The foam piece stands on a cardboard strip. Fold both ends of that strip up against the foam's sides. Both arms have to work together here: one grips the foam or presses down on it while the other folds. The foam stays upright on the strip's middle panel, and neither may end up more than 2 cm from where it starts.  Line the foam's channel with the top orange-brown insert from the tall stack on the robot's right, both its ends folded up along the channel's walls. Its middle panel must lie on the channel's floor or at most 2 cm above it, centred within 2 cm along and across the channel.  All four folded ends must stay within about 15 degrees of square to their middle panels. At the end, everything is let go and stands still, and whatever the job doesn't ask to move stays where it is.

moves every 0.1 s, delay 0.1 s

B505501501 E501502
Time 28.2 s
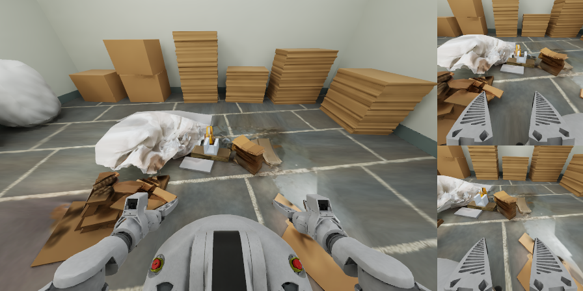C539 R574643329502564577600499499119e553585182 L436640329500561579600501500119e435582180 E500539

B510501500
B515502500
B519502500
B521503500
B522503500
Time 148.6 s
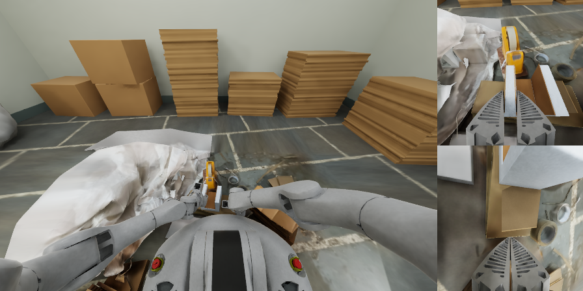C539 R534730356518593532511465593000e558593284 L472712371509579561599500485032e414591274 E500539

R499507497
R499508497
R499507497
R499506497
R499507497
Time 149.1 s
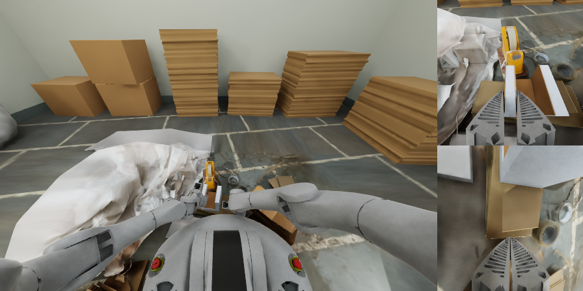C539 R535732356518593532511465593000e556594283 L472712371509579561599500485032e414591274 E500539

R499507497
R498506496
R498505497
R498504497
R498503497
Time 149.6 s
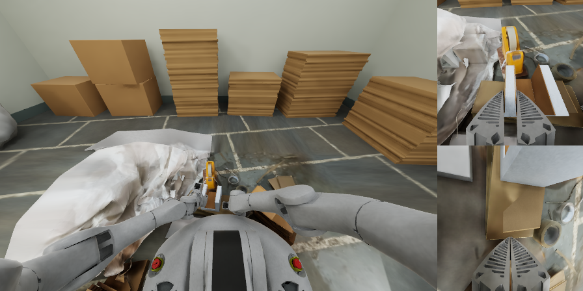C539 R535734356518593532511465593000e555595282 L472712371509579561599500485032e414591274 E500539

R498502497
R498502497
R499502498
R500502498
R500502498
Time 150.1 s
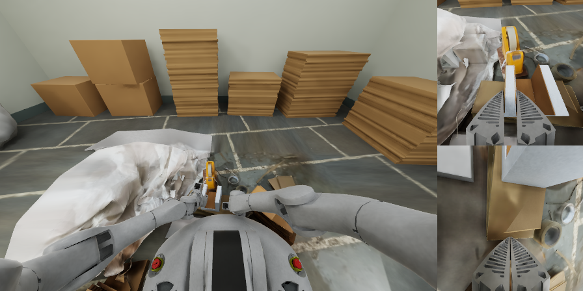C539 R535734356518593532511465593000e555595282 L472712371509579561599500485032e414591274 E500539

hold
hold
R499502500
R499503500
R499503499
R499504499
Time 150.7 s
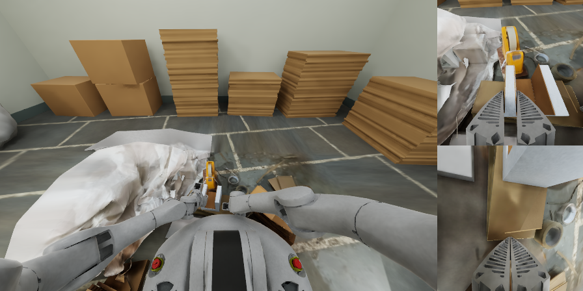C539 R535735355518593532511466593000e554595281 L472712371509579561599500485032e414591274 E500539

R499504500
R499504500
R499504499
R499504499
R499504499
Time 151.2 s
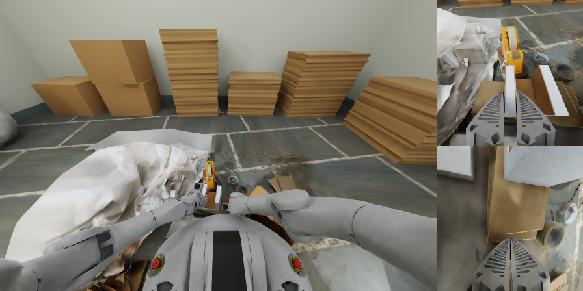C539 R535736355518593532511466593000e551596279 L472712371509579561599500485032e414591274 E500539

R499503499
R500500500
hold
hold
hold
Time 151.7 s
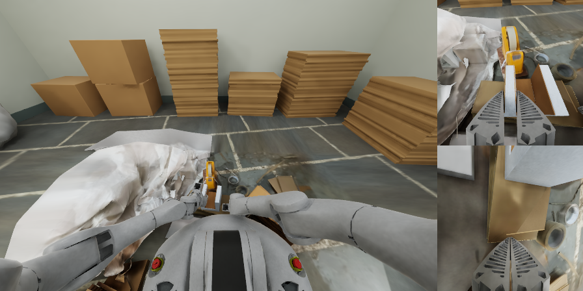C539 R535737355518593533510465593000e550597278 L472712371509579561599500485032e414591274 E500539

hold
R499500501
R498500501
R497500501
R496501500
R495501499
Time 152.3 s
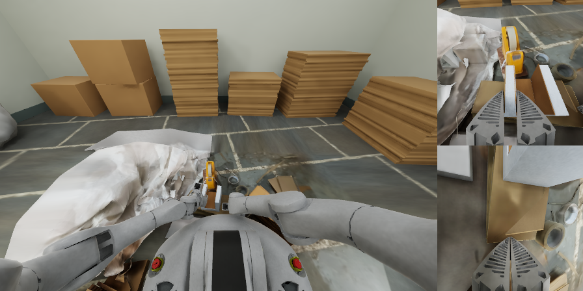C539 R534736356518593532511466593000e548596278 L472712371509579561599500485032e414591274 E500539

R494501499
R495501499
R495502499
R497502499e490501493
R497501499
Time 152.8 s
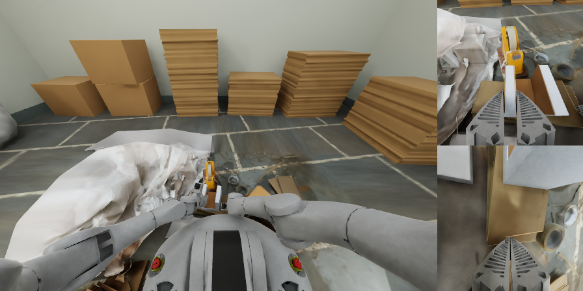C539 R533736356518593532511465593000e545596276 L472712371509579561599500485032e414591274 E500539

R498501499
R498501499
R498501499
R498501499
R498501499
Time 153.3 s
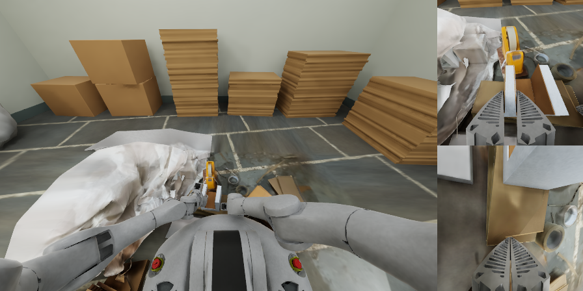C539 R533736356518593532510465593000e545597276 L472712371509579561599500485032e414591274 E500539

R498501499
R498501499
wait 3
R498500500500500502500
R500499500e528499513
R504498501500500502500
R505497502500500502500e524499509
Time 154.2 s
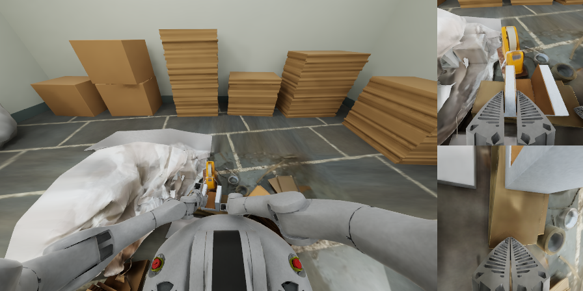C539 R530737355514594532511466593000e550596279 L472712371509579561599500485032e414591274 E500539

R507496502
R510496501501501501500
R508495502
R509492503
R507491504
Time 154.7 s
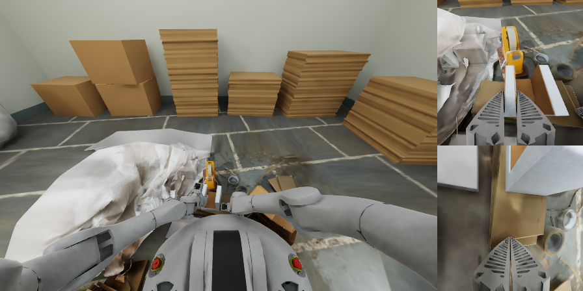C539 R530735355511594533512466593000e558595282 L472712371509579561599500485032e414591274 E500539

R506490504
R505489504
R505489504
R505489504
R504488504
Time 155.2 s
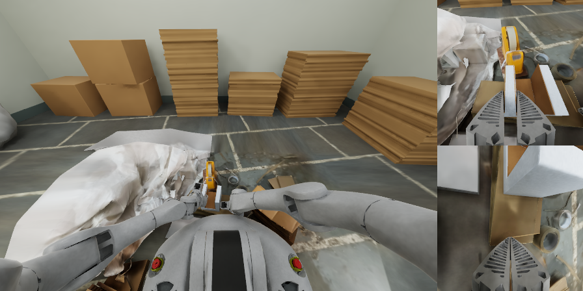C539 R529730355511594533512466593000e562594284 L472712371509579561599500485032e414591274 E500539

R504488504
R504488504
R504488504
R505492504
R506496503
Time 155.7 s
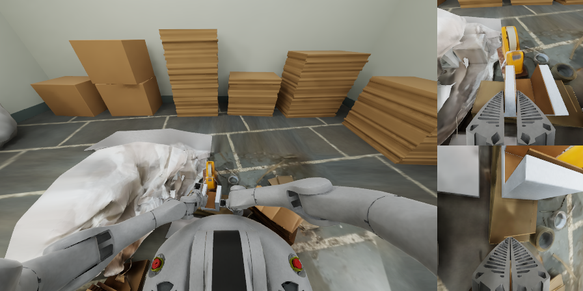C539 R527726355511594533512466593000e564592286 L472712371509579561599500485032e414591274 E500539

R506498502
R506498502
R507499503
R507499503
R505499502
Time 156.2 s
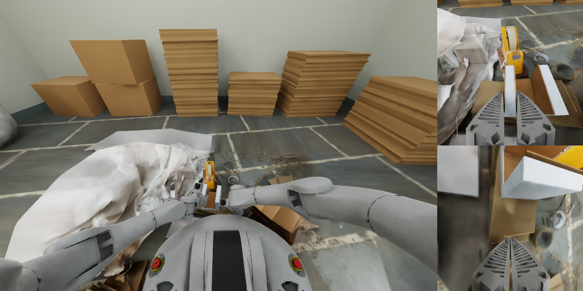C539 R528725356511594533512466593000e565592286 L472712371509579561599500485032e414591274 E500539

R504500501
hold
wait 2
R502502500
R503503500500500501500
R502504499 L500501500
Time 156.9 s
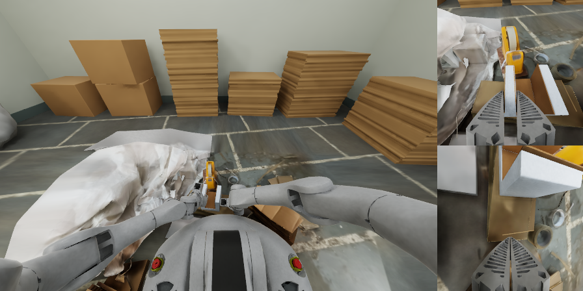C539 R530725356512594533513465593000e565592287 L472712371509579561599500485032e414591274 E500539

R501505498 L499501500
R499505498
R501505498
R501506497 L500501499500500499500
R501506497500499501500
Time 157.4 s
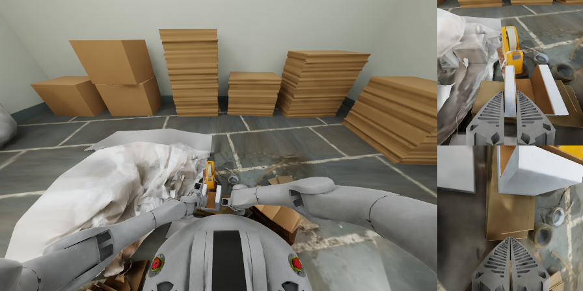C539 R531726357512594533513465593000e566592286 L472712371509579561599500484032e414591274 E500539

R501507497 L499501500
R501505497
R500505497
R500506497501499501500 L500501500499500499500
R501507497 L499501500
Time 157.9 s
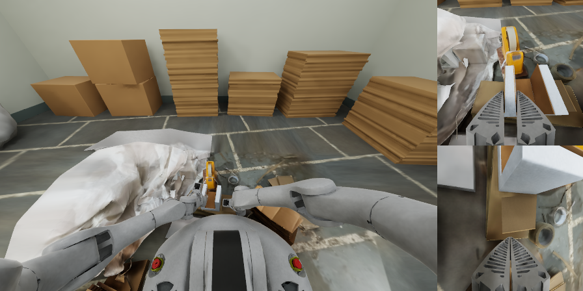C539 R532728357511593534513465593000e567592285 L472712372510579561599500484032e414591274 E500539

R501507496
R499505497
R500505498
R499506498
R499507497
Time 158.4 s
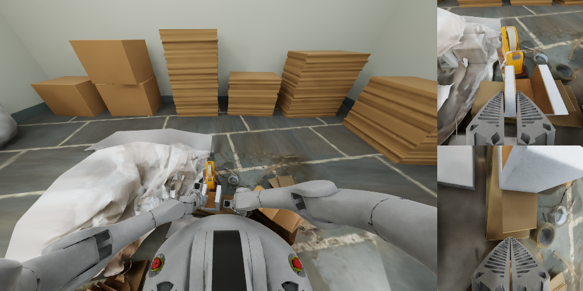C539 R533729357510593535513464592000e567593284 L472712372510579561599499484032e414591274 E500539

R499507496
R499507496
R499507496
R499508496
R500507496
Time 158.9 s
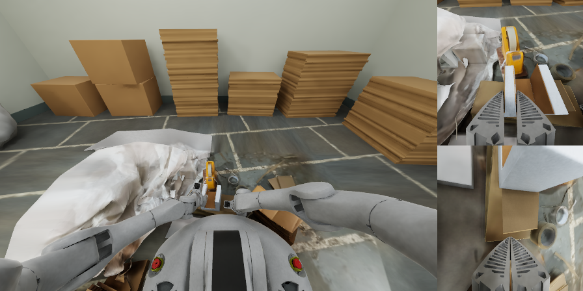C539 R533731357510593535513464592000e565594283 L472712372510579561599499484032e414591274 E500539

R500507496
R500508496
R501508495
R501507495
R501506495
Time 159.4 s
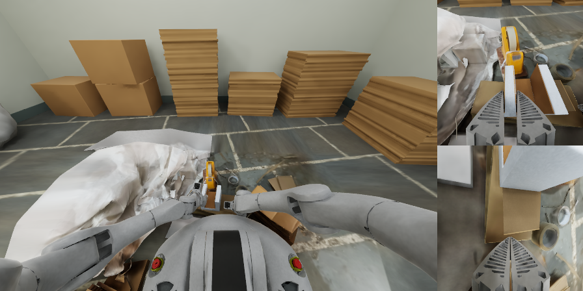C539 R533733357510593535513464592000e564595283 L472712372510579561599499484032e414591274 E500539

R500504496
R499503496
R499503496
R499503496
R499502497
R499501499
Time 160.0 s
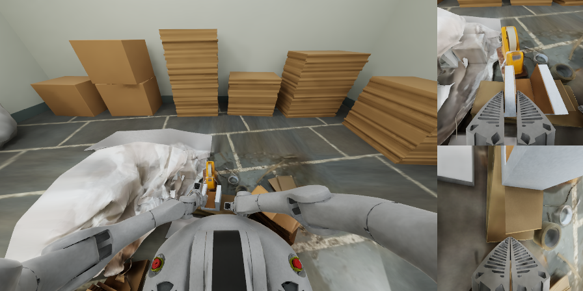C539 R534734356510593535513464593000e563595282 L472712372510579561599499484032e414591274 E500539

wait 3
R499502501
R499503502
R500503502
R500503502
R500503502
